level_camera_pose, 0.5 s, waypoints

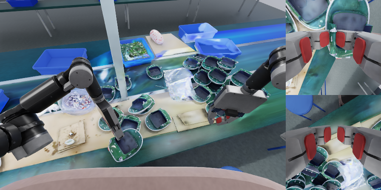R 396 617 297, -1 100 0, -97 -1 25, 20. L -125 668 234, 20 95 -24, 58 -31 -75, 14. Base. Camera 808, 1 79 61, 100 -1 0
R599654324499600500403499525020 L469667308520595476558469425014 B500500500

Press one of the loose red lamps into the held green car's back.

L469667308520595476558469425013 B502477473
